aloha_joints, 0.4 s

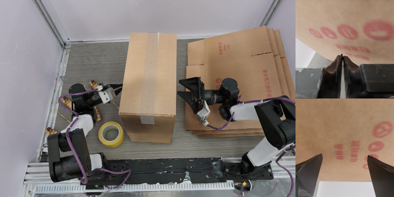R joints 20 95 31 62 -66 -91, 307 -38 193, 5 100 -1, 2 1 100, 84. L joints 11 75 25 48 75 32, 319 204 206, 44 -90 0, -78 -38 -50, 0. Camera -148 64 963, 47 4 -88, 0 -100 -5
[0.194, 1.317, 0.441, 0.839, 1.300, 0.562, 0.00, 0.357, 1.666, 0.542, 1.086, -1.156, -1.591, 1.00]

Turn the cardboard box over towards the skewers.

[0.131, 1.289, 0.417, 0.830, 1.230, 0.558, 0.00, 0.419, 1.689, 0.566, 1.115, -1.091, -1.571, 1.00]
